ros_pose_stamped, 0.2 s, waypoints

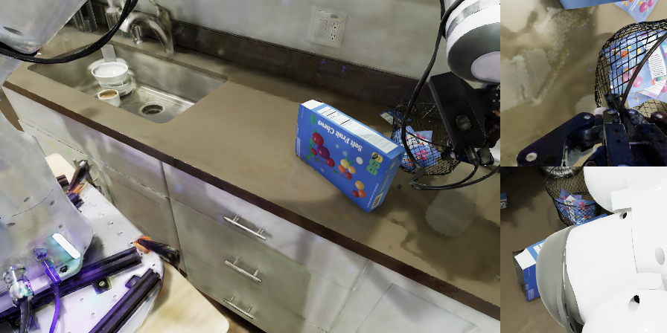R 618 -486 157, 29 18 -94, 68 65 33, 4. Camera -11 -485 540, 57 47 -67, 66 -75 3
pose: {position: {x: 0.6181, y: -0.4859, z: 0.1572}, orientation: {x: 0.395, y: 0.902, z: 0.143, w: 0.097}}
gripper: {position: 0.0036}

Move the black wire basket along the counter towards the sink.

pose: {position: {x: 0.6195, y: -0.4449, z: 0.2197}, orientation: {x: 0.397, y: 0.902, z: 0.146, w: 0.092}}
gripper: {position: 0.0003}
